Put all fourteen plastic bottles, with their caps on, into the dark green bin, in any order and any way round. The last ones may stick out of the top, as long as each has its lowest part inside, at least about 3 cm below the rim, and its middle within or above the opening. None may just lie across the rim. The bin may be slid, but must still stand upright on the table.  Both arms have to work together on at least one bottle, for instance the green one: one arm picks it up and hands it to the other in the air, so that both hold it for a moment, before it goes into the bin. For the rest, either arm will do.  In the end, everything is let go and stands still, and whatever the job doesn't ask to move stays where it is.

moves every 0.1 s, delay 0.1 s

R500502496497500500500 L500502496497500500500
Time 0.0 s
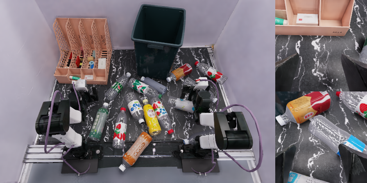C560 R580714389499526597600499501088 L425722388506528596600492496089

R500505493493500500500 L501504493493500499500
R500495488491500500500 L502495488491500499500
R500482487492500500500 L503481486492500499500
R498463485492499500500 L505463485493502500500
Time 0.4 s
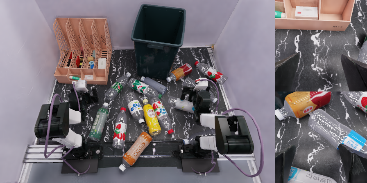C560 R580715387499531595600499501088 L426723385507535594600491496089

R495455483491497500500 L506453485493504501500
R493454477486495499500 L510448483490508502500
R491457473482493499500 L515449479487512503500
R488462468476491499500 L520453473483516505500
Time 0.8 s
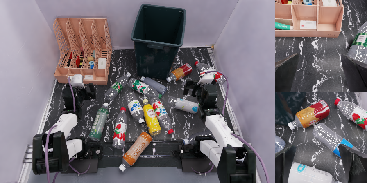C560 R579694385497530595600499503088 L426704383508534594600492495089

R486463464473489498500 L524455469480520506500
R484464460470487497500 L528455464478522507500
R483464456469487497500 L530453460478524508500
R480464454469487497500 L534453456477525508500
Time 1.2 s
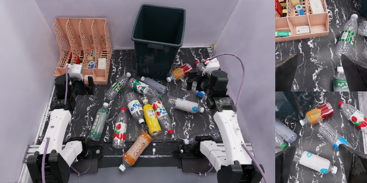C560 R575673378489543590599500512088 L431685378519545587598497480089

R477464452469488497500 L535454454476524509500
R473466455475489497500 L539454454477522508500
R472467458481492497500 L542453453478519508500
R476478467488494498500 L542455456484514507500
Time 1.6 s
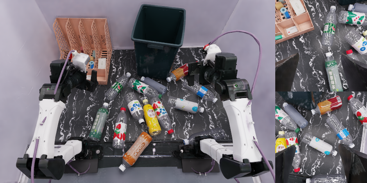C560 R567656370479560577597501525088 L443665370534559574591499459089

R483481475495497499500 L539458461490509506500
R495492486497501499500 L529471470494505504500
R502499493497503498500 L520479479497502501500
R504501498498504499500 L507489490
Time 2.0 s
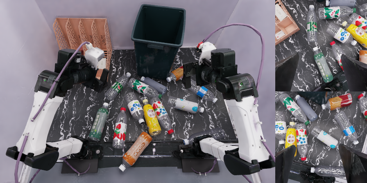C560 R560649363474564572595502532088 L459650359544565562581500442089

R503500499499503499500 L500494496498496500500
R503499500 L498495498499497500500
R503498500 L498494499
R502498500 L499493499
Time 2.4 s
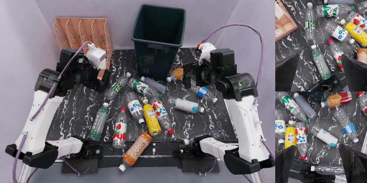C560 R560650363476565572595502531088 L459650358541567562583500444089

R501498500 L499493499
L500493500
L500496500
hold
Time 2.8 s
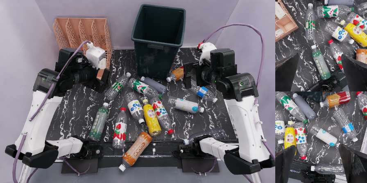C560 R561649363477565572596501529088 L459649358541566563583500445089

hold
hold
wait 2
R500504498499496495460 L494502502500496500500
R500508495498492490460 L488503504499493500500
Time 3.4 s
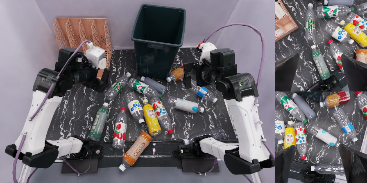C560 R561649363477565572596501529084 L459649358541566563584500445089

R497519488497482480469 L472508509498484501500
R495528483496473471500 L458512513497477501500
R492537477494463463500 L439518517496467502500
R493545473493457458500 L428523517495462502500
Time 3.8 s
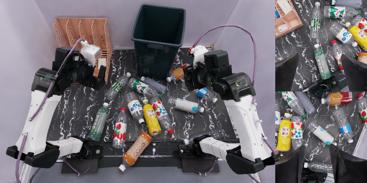C560 R557654359475571565586485550048 L450650362529567568592499461089

R494547472493453457500 L430523514496464501500
R495547472493451456500 L437520512497467501500
R496545473494449457500 L455514508499477501500
R496543474494448458500 L469509506501484500500
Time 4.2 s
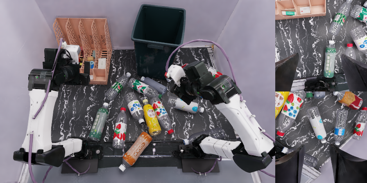C560 R552665351476583551549465580048 L432656365506572569600499492089

R497543475494447459500 L483506505501492500500
R498542476494447459500 L490505504502495500500
R499541475495446460500 L495503503502498500500
R499539475495445461500 L496503503
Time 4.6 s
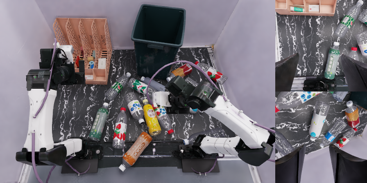C560 R547676343484592536489462592048 L427657365500573569600499501089

R500538476495444462500 L496503502
R501536477496444462500 L496503502
R502536477496444462500 L497502501
R502536477497443462500 L498499501
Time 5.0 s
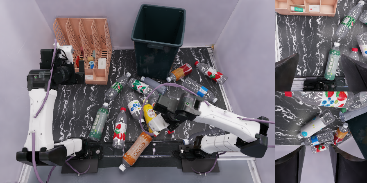C560 R543687335498596528433477571048 L426659366499573569600499502089

R503536477497443462500 L499498500
R505536478497443462500
R505536478498443463500
R504535478499442464500
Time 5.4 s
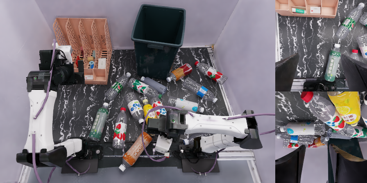C560 R539697327512595529403505523048 L426658366499571570600499503089

R505537482500448468500
R506540487501454472500
R513536497501470478500
R517530504501482484500
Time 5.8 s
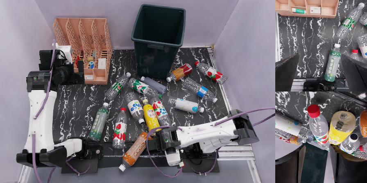C560 R538709319520590538408531476048 L426658366499571570600499503089

R515518506501491489500
R513510505501494492500
R512504504501496493500
R513503504501497492500
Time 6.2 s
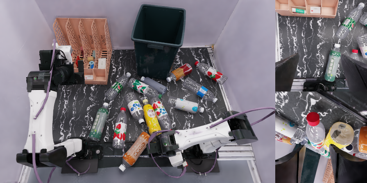C560 R539714320521589540412535467048 L426658366499571570600499503089

R515503504501497491500
R516503504501497491500
R515502504501498492500
R512500503501499494500
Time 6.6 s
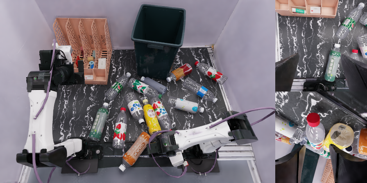C560 R540715320522589540414537466048 L426658366499571570600499503089

R508499502501500496500
R506499502
R504499501
R502500501
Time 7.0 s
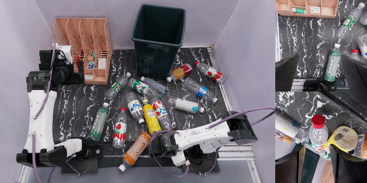C560 R542715320525587541416541465048 L426658366499571570600499503089

hold
hold
hold
R502511504
R504522509500501500500
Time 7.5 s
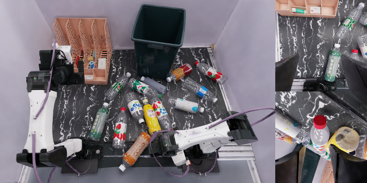C560 R543715321527587541416542466048 L426658366499571570600499503089

R506536514
R502544516500500503500
R496542513500499505500
R490535510500498507500
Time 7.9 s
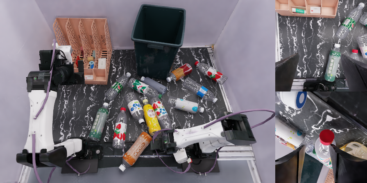C560 R550726326534585541418547469048 L426658366499571570600499503089

R484521506500497508500
R483512503500498508500
R485505502500498506500
R488503501500499505500
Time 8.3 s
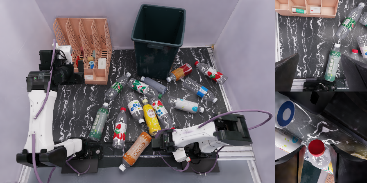C560 R549731327530586541416544468048 L426658366499571570600499503089

R491502501500499503500
R492502500
R494502500
R495501500
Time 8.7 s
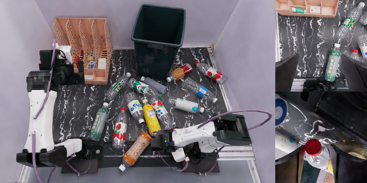C560 R547732327528587541416543467048 L426658366499571570600499503089

R497500500500500502460
R498499500500500501460
R499499500500500500463
R500499500500500500470
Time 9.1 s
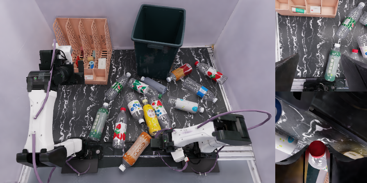C560 R546732327527587541415542467031 L426658366499571570600499503089

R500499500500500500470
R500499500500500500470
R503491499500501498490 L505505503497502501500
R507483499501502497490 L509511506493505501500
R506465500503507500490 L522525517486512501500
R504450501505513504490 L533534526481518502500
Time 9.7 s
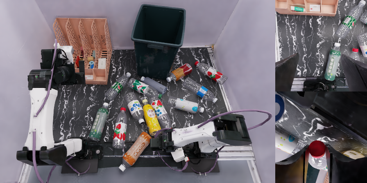C560 R546730327528587541416543467031 L427661367499574567600500501089

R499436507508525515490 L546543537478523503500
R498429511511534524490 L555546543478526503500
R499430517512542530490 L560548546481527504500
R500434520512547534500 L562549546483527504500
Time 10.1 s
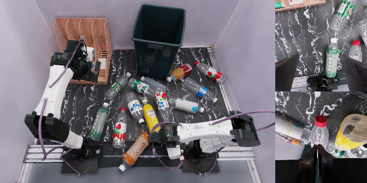C560 R541712329518589542404526486000 L439678379508590543598501480089

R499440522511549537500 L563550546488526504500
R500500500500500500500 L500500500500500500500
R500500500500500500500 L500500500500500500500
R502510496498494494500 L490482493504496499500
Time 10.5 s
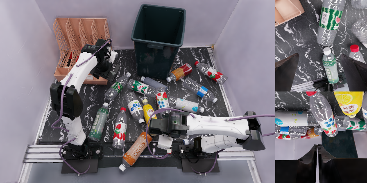C560 R540698334509589544402502517000 L452696389510597524592500461089

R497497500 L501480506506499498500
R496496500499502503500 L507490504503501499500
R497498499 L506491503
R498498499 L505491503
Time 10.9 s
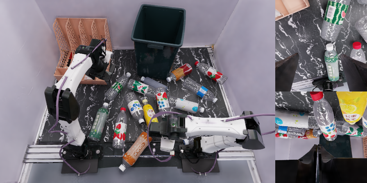C560 R540700334511589544401506514000 L449693388509596526593501464089

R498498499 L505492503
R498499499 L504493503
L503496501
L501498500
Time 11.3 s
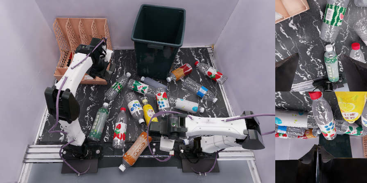C560 R540699334510589544401505514000 L450691389510595529593501463089

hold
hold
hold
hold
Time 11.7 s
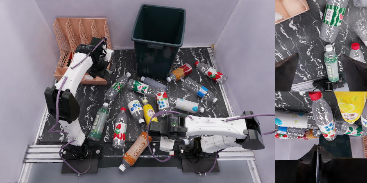C560 R540699334510590543401504514000 L450690389510595529593501463089

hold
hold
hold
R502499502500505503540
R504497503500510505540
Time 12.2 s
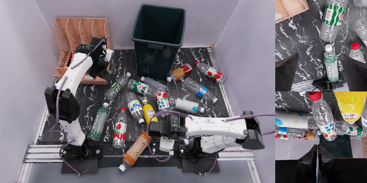C560 R540699334510590543401504515003 L450691388510595528593501464089

R508493507499521512540
R510489510498530517540
R515484515499541523540 L507500499500497498500
R517480517499547528535 L514501497499493497500
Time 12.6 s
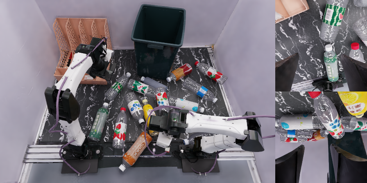C560 R542697337510591540407495536065 L450691388510595528593501464089

R519478518501551530512 L534503493498489494500
R518477518501552531506 L552504490497486491500
R517477518502552532500 L571506486497484489500
R516477518503552532500 L583506485497481487500
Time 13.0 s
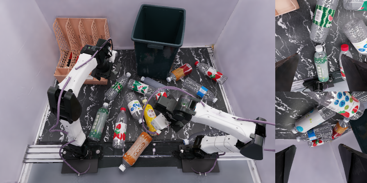C560 R549691344505593537441473576088 L460692386512596526596496471089

R516476518505551533500 L590506485498479486500
R515475518506551533500 L593504487500478484500
R513473520508550534500 L594503490501478483500
R512472522509550536500 L594501492502477482500
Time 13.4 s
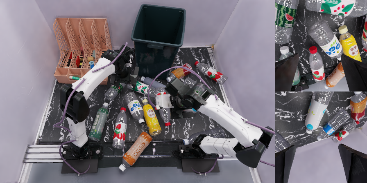C560 R558684350500592539497461592088 L488694378519595523597484484089

R511470525511550537500 L595500495503478480500
R511469527512550537500 L596501495504479479500
R511466529514549537500 L584508498504482482500
R512465530515548538500 L574513502504485484500
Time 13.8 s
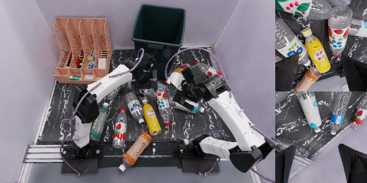C560 R566676356496589546555463575088 L516697372529592527595470499089

R514464531516547538500 L548516508504490490500
R516462533517546538500 L527517511503494494500
R515462531518540534500 L511508513504496497500
R514464531517534530500 L505501512504497497500
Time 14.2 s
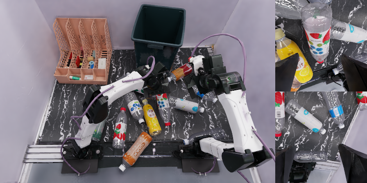C560 R575667362496580559595485527088 L531704370534590528593463506089

R510472526515523521500 L502499510504498498500
R507478522512515514500 L501500509504498498500
R501484517510507508500 L500500508503498499500
R498486515509503505500 L500501508503498499500
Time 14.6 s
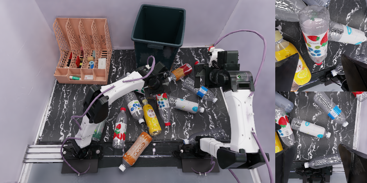C560 R579663365498576565600499505088 L532704371535589530592462506089

R498487514508500502500 L499502506
R498488513508500501500 L498502505
R499488513508499501500 L497502502
R499489512508499501500 L497501501
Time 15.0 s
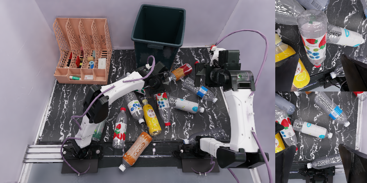C560 R579662366497576565600501503088 L532704372536588532592461506089

R499490511507499500500 L498500500
R499491509506499500500
R499494506504500500500 L500498499
R499496503 L500498499
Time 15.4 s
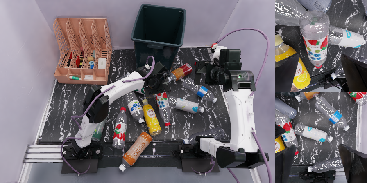C560 R579661369496572569600502503088 L531704373535588532592461507089

R499498500
hold
hold
hold
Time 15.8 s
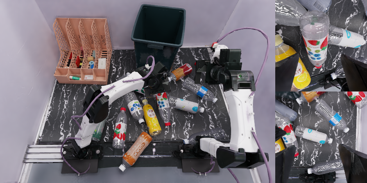C560 R579660369496571570600502503088 L531704373535588532592461507089

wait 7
L502510504
L504520509
L508535513
L512549517500499500500
